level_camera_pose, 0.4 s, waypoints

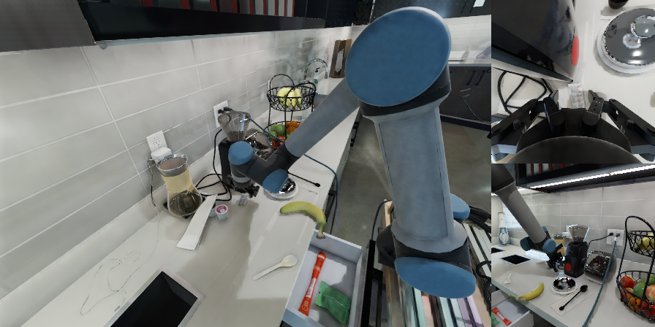R -49 559 637, -4 91 41, 88 23 -42, 63. Camera 607, -4 55 84, 100 7 0
R488640409496591541588523458063

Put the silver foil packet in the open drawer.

R489639409512590542596500473054
